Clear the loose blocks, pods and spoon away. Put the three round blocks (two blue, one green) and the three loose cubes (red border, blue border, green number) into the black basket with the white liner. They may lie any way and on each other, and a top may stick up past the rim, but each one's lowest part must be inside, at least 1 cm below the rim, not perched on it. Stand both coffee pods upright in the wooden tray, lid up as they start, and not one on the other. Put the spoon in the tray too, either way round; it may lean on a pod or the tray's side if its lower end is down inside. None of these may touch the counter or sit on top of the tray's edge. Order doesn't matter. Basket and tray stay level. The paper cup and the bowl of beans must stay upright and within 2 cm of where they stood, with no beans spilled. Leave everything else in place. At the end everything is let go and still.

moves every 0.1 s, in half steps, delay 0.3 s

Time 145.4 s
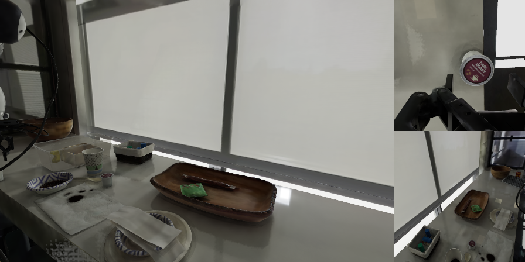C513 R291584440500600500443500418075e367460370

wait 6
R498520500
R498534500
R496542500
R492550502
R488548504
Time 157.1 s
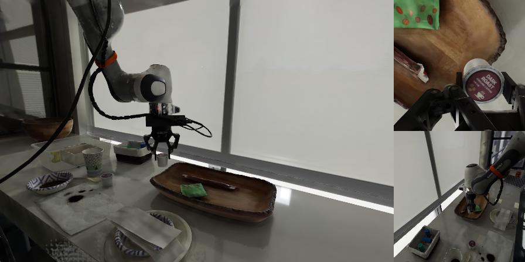C513 R469571434502600500403502476049e419438349

R548576522500504504490
R536572526
R524554528
R516546528
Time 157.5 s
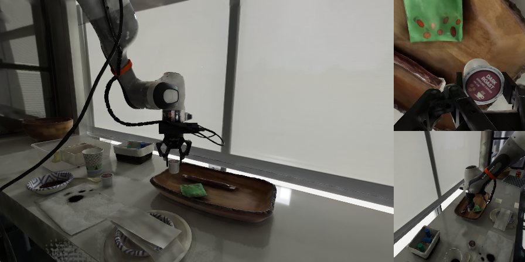C513 R480578433501600499402501481049e425443354

R514542526
R512540522
R510538520
R510536520
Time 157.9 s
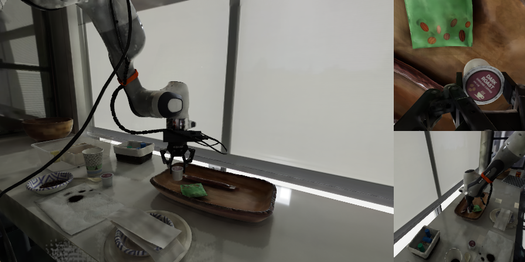C513 R483585433501600498402501482049e428448358

R510536520506498504490
R510534520506498504490
R510534520504498502490
R508528520
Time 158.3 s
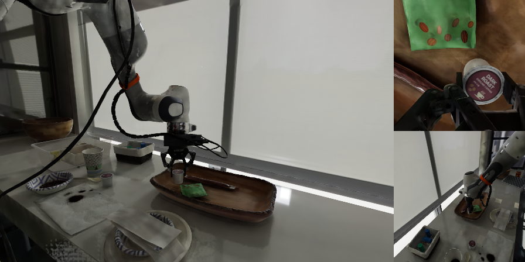C513 R483588433501600498402501483049e429450360

R506524522
R504518522504498502490
R504516520504498502490
R504514520504498502490
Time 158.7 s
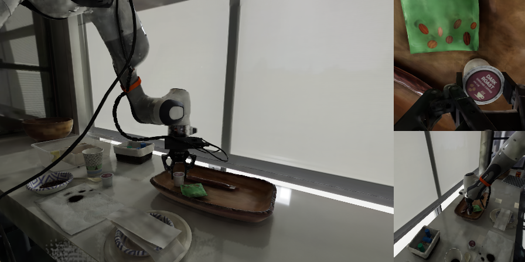C513 R484591433501600498401500483049e430451361

R504516520504498502490
R502514518
R500512514
R500508508
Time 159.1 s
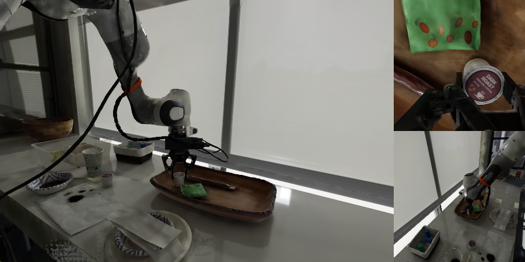C513 R484591434501600498401500483049e430452361

R500502504
hold
R498502498
R498502496
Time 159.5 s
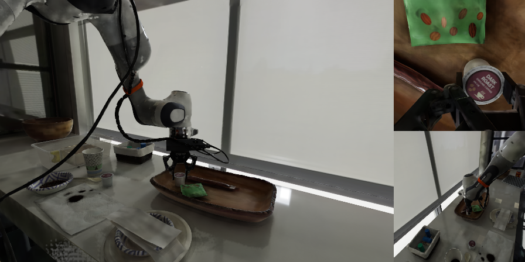C513 R485593436500600499402500482049e431453362

R498502496
R498502496
R498502496500500500532
R498502496500500500532
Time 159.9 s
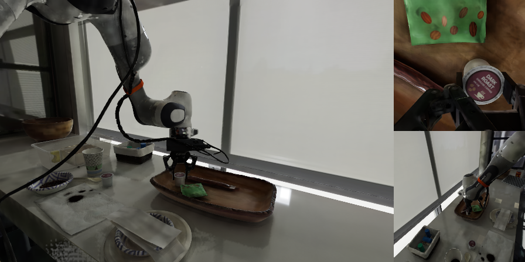C513 R485593436500600500402500482049e431453362

R498502496500500500532
R498500498500500500525
R500494500502500500515
R500490500502500500506
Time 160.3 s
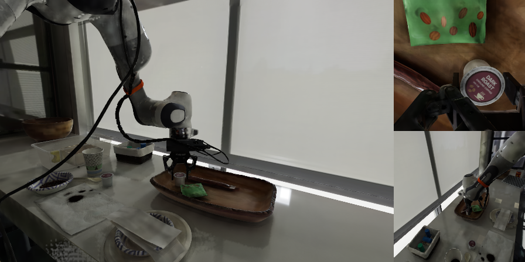C513 R485593436500600499402500482062e431454362

R500490500
R500490498
R498490498
R498492498
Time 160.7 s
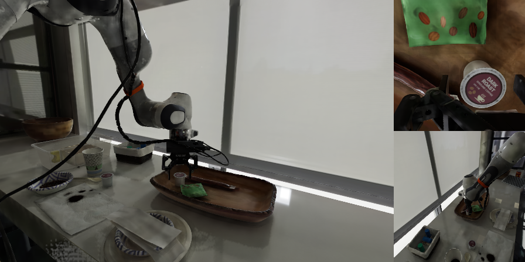C513 R485594436500600500402500482082e432454363

R496492498
R496496496
R496498494
R498500494
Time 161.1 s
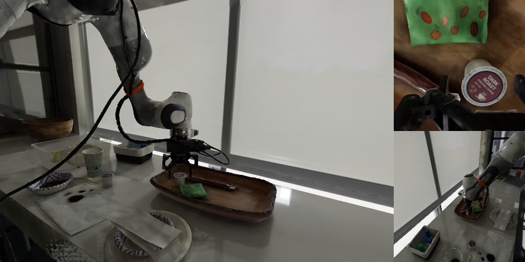C513 R485593437500600500402500482082e432454362

hold
R496476498
R492452500
R470432500
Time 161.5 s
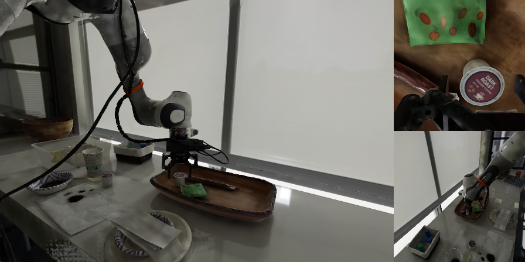C513 R485593436500600500402500482082e431453362

R450420498
R426432494
R412448492
R402470490
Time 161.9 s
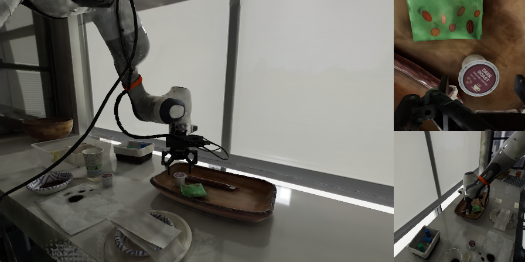C513 R484587437500600501402500482082e430450360

R400486490496504498500
R404496492496504498500
R408502494496504496500
R414504496498504496500
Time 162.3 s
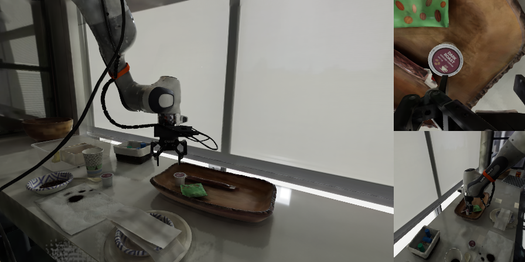C513 R471580437498600501402499480082e423444355

R416504498500504494500
R418502498500504494500
R416502500500504494500
R416500500500504494500
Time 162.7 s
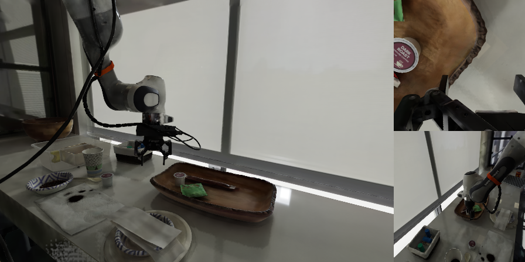C513 R456580436497600500402497480082e418440354

R416502502500504494500
R416502502500504492500
R416502502500504492500
R416502504502504494500
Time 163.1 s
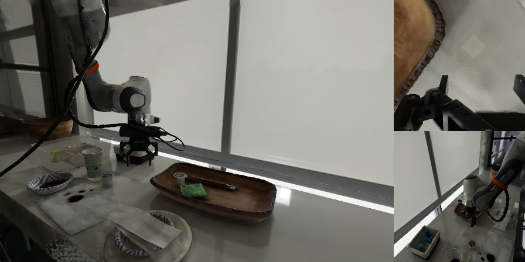C513 R442581436497600499402497480082e414439353

R416502504502504494500
R446500504502504494500
R452502504502504494500
R458504506502504494500
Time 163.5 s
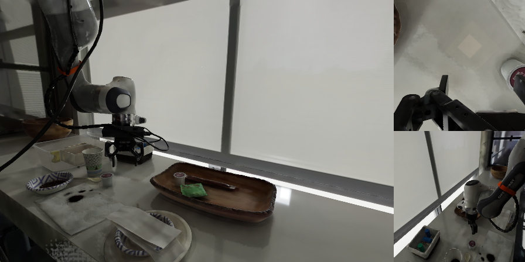C513 R427582435497600499402497480082e409437352

R458504506502504494500
R468504508502504494500
R474506508502504496500
R480508508
